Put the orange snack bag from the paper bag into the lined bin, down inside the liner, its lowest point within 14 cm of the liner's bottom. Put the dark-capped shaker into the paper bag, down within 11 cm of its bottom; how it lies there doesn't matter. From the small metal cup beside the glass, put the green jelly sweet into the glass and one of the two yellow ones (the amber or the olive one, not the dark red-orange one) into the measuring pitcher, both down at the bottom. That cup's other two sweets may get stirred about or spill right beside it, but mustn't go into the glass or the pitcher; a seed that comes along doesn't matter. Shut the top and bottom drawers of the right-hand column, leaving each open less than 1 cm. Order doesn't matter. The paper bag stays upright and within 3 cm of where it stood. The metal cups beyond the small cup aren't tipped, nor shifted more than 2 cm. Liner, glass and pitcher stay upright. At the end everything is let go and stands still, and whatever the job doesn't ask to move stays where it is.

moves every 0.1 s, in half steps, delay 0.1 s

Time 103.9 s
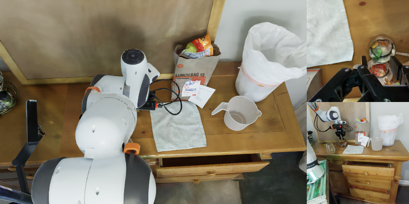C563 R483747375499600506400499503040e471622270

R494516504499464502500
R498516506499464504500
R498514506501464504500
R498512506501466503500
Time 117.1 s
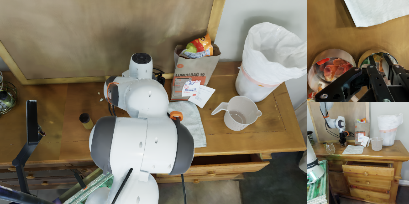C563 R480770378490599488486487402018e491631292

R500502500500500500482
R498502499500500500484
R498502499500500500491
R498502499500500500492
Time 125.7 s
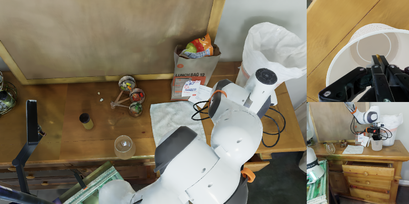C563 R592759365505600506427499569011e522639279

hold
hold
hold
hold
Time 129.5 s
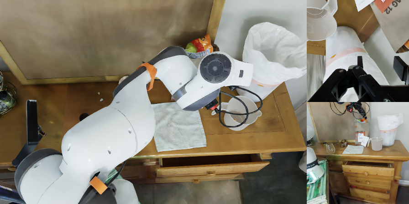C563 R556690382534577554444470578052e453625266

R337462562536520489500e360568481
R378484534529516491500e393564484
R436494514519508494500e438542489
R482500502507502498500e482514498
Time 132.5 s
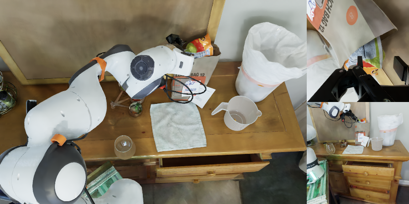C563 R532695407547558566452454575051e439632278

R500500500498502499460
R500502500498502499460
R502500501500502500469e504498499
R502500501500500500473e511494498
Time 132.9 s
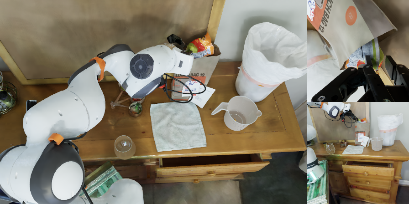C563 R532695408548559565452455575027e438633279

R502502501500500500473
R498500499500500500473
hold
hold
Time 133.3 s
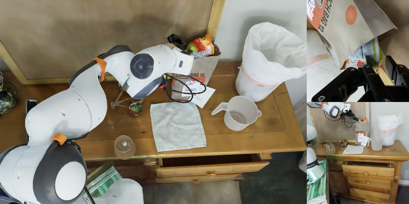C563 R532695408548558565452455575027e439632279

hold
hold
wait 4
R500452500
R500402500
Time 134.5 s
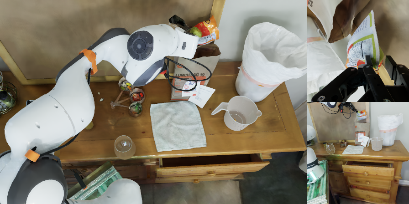C563 R532670407548558566452455575027e431636275

R495436484
R496484494
R499510502
hold
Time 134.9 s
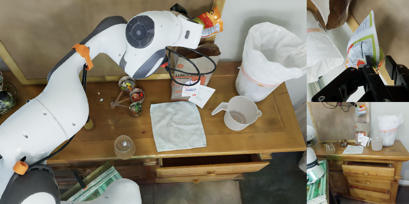C563 R532659404548559565452455575027e429636273

hold
hold
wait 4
R497492503502498501490e503496497
R489464513503494503490e518484489
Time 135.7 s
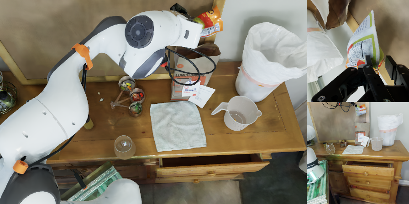C563 R532659405548558565452455575027e430636272

R481426523506486508490e546466478
R483394526506478513490e575450467
R502376520506476513490e599444464
R526372511506478513490e618446471
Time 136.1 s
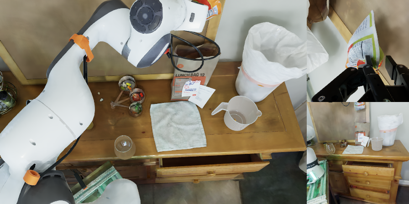C563 R529642409538558573447449568027e440630269

R559380501504480514490e636454481
R599404494498484512490e652466495
R637442490492490510490e660482515
R659490494486496510490e659502536
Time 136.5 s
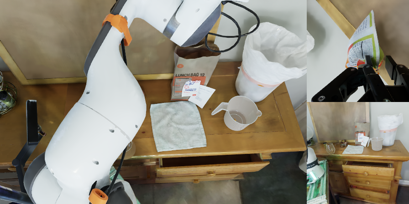C563 R546619409524559577445443561027e467622267

R673536496478500507490e651520554
R674574499472504503490e638538571
R663604501466508499490e619552579
R641616502463510496490e596562582
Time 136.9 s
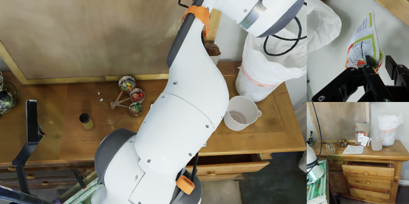C563 R582630406523572565448452571027e496627278

R614618506462508493490e574566585
R587608505465508492490e554564578
R563588501471506492490e536556561
R542564500477504492490e523542544
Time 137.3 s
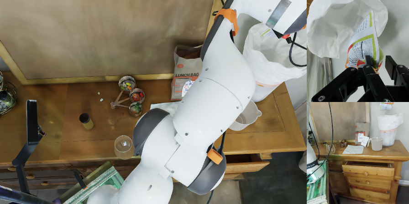C563 R605654406530585543452475584027e511639293

R520538503487502495490e512526527
R505514504e504512512
R497502501
R497504501
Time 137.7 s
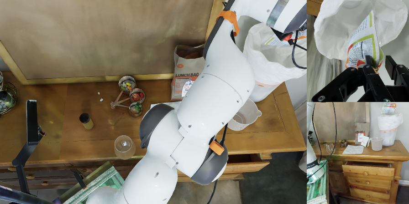C563 R610660405533587535453483586027e514644298

R499508504
R498508506
R498506506
R499504504
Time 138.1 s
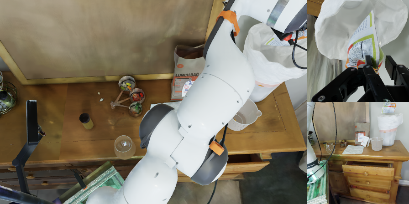C563 R610660405533588535453483586027e514644298

hold
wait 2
R502530505497500503490
R503560510494500504490
R506576513494500506490
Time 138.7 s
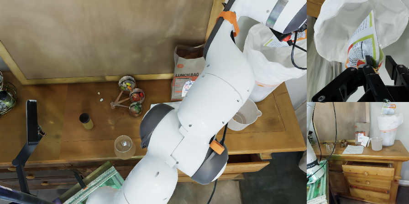C563 R610664406532589534452484587027e514645298

R505568510494500506490
R504562508494502506490
R505564510494502506490
R506566508495500507490
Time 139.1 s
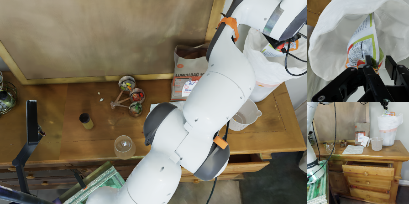C563 R611680408528592529453486587027e517649301

R506566506495500507490
R507562505498500506490
R504560506498498506490
R505558504498498506490
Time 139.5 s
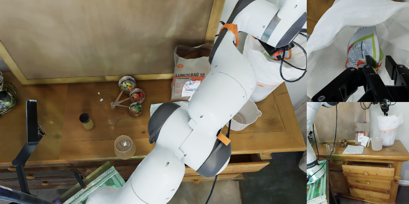C563 R612694409524594526454487588027e519653303

R506556502497500508490
R505558504498500506490
R504558506498500506490
R501532504
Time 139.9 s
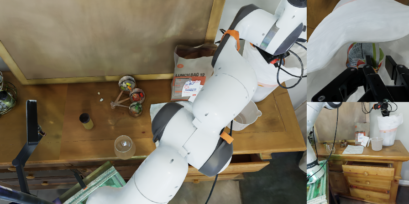C563 R614707409520595523454488588027e521656305

R501526503501500504490
R502526501501500504490
R504538501498498506490
R502524505
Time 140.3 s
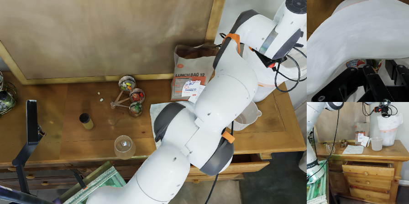C563 R614714409518596522454488588027e523659306

R501512504
R497512501
R498518499501500504490
R499516502
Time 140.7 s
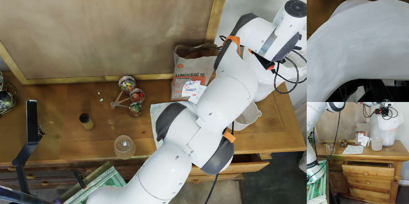C563 R615718410517596522454488588027e524661307

R499514502
R499516504
R499516504499500502490
R499514504
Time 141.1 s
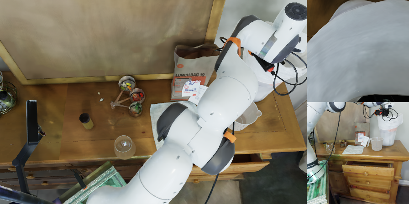C563 R615721410516596522454488588027e524662307

R499506504
hold
hold
hold
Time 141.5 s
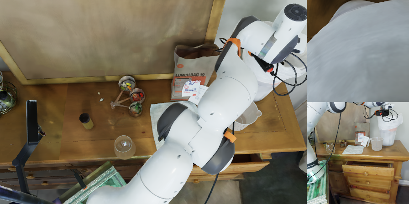C563 R615722410515597521454488588027e525663307

hold
R500500500501500503519
R500500500501500503519
R500500500500500500519
R500500500500500500512
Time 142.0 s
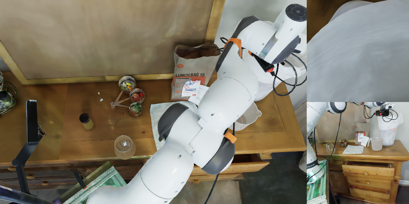C563 R615722410514597522455487588038e525664307

hold
hold
hold
hold
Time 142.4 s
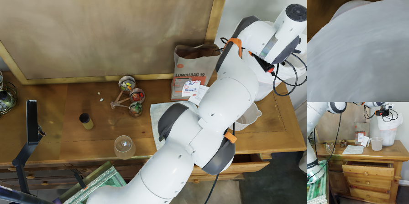C563 R615722410515597522455487588045e525664307

hold
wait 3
R492452497501500496500
R485406495505500493500
R479376488503500491500
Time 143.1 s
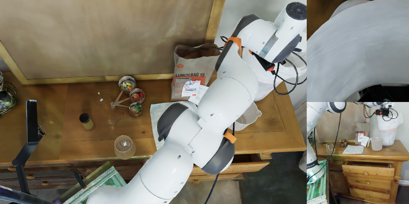C563 R615716410516596523454486588045e524662307

R479388486503500491500
R485402482499496489500
R482402473496490488500
R475396462492486487500
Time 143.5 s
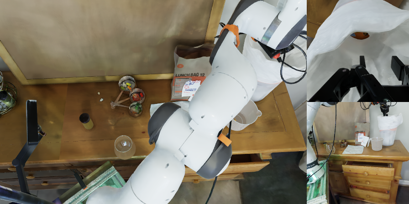C563 R610691407522594526451488586045e518651302

R474398459490484486500
R486448474494490494500
R499490491
R509514505
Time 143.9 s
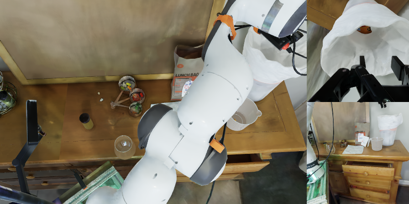C563 R606675401526594524443496582045e513643297

R502504505
R497494501
hold
hold
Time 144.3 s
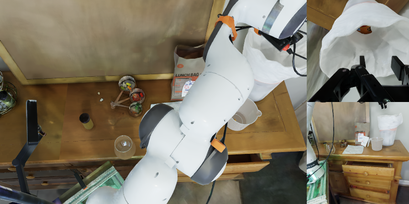C563 R607676401526594524443495582045e514644298

hold
R496500499e497496497
R482500498498498499500e489484490
R461498495497496501500e477470475
R440498490497492501500e464456462
R423502484497490501500e454446450
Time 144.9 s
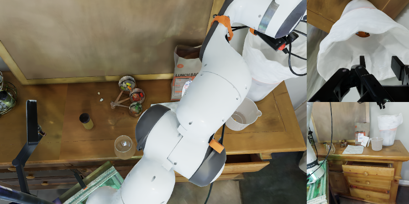C563 R601676401525594523441496580045e511640295

R405510480494488500500e444442442
R390516475492486497500e435444437
R382522468491486495500e427448435
R377532458488486492500e420452430
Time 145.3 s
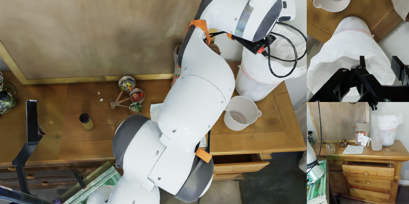C563 R580677397523595521433500574045e499630285

R379542452486486491500e418462436
R389548449485486488500e419470440
R403554443486488487500e422478443
R420554443486492487500e425486453
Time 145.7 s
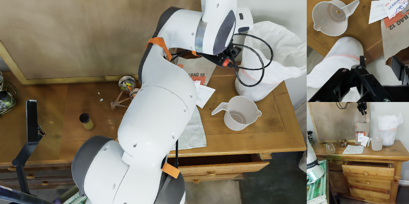C563 R555686387527595513426512566045e484623272

R441550446489494490500e435492463
R462536457490494492500e452496473
R479522474496496494500e472498484
R493508491e487500494
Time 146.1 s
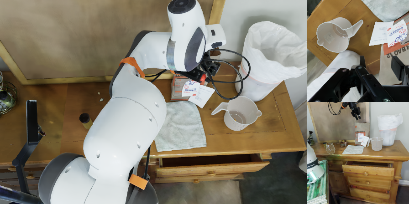C563 R543695378533594507424522561045e472621265

hold
hold
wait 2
R469540517497494501500e507500509
R379636549490478505500e521504531
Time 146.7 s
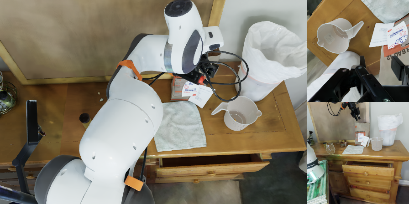C563 R542696377533594507423523560045e471621266

R266742565486462510500e535508559
R332670539492476506500e524506542
R320656499493472508500e517510542
R292654466489462513500e514512545
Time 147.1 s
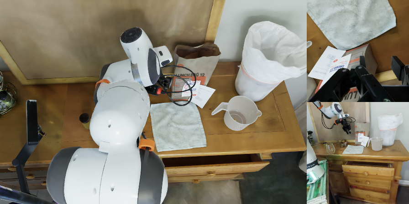C563 R505733386527596505411523540045e476623274

R304642466494476513500e512510540
R422558475501490504500e502504513
R505502504499494502500e506500502
R468520489496498505500
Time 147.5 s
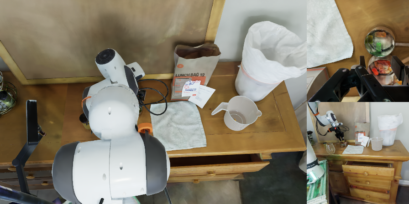C563 R477754380519598505405518524045e477624279

hold
R508494503
hold
hold
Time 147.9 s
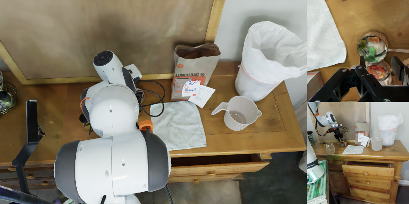C563 R475755379519598504404517524045e478624280

hold
hold
hold
R504512499500498500468
R508524501502496501468
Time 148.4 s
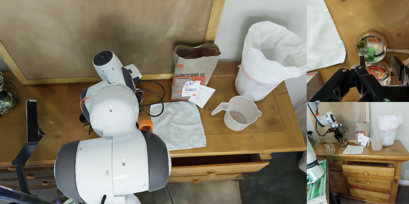C563 R475755379518598504404517523044e478624281

R512532502501496503470
R512532502501498503480
R509528503502498501490
R509528505
